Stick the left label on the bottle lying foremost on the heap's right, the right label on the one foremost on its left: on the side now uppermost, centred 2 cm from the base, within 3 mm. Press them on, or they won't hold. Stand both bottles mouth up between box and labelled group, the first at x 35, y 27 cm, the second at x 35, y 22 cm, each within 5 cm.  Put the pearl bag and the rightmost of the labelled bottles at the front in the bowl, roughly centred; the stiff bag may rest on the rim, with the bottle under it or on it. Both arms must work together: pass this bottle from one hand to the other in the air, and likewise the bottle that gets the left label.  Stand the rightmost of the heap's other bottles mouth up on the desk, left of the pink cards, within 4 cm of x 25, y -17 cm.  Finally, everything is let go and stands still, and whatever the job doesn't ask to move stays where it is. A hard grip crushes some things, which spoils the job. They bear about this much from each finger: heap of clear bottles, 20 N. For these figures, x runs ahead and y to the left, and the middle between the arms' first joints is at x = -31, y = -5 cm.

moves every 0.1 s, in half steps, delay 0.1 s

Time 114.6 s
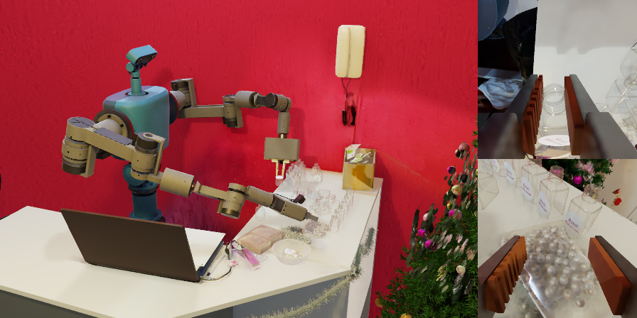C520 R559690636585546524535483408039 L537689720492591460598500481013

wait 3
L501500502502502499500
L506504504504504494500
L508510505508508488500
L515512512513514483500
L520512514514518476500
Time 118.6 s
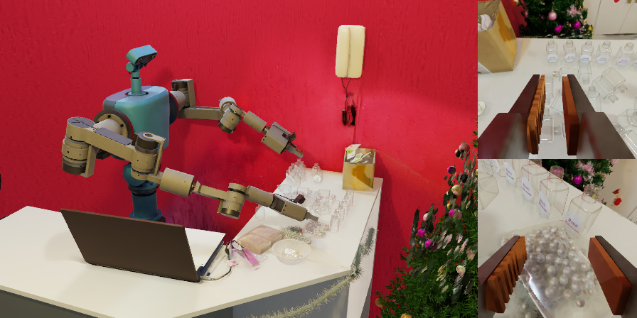C520 R559690636585546524535483408039 L556659704581555480470510405010

L496506501540528494500
L496506501540528494500
L496506501542528493500
L496506501540528492500
L496504501538528492500
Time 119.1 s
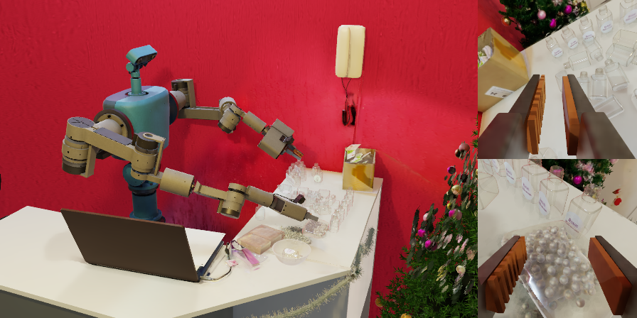C520 R559690636585546524535483408039 L555660704580557481449547428010

L496504501538528494500
L497504503536526493500
L499504503534522494500
L499504503530520495500
L496504500526520495500
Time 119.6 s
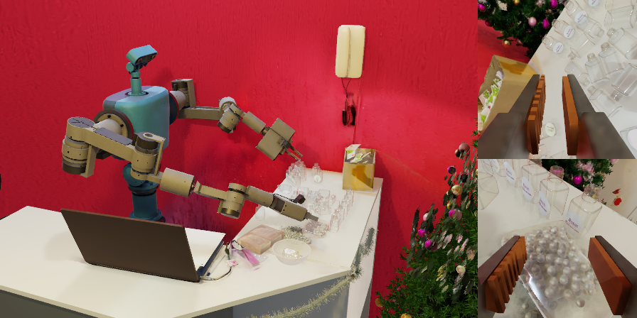C520 R559690636585546524535483408039 L554662704579559482439571464010

L498504501522518496500
L501502502518512498500
L500502500514508497500
L497500499508506497500
L501500502
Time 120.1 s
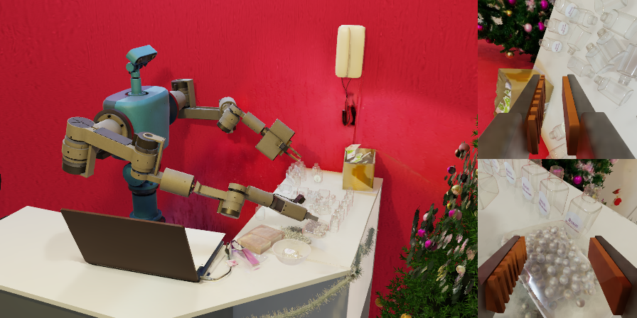C520 R559690636585546524535483408039 L553662704579559482438577484010

hold
hold
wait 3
L498502501504502500500
L497506503509506501500
L498508505511508502500
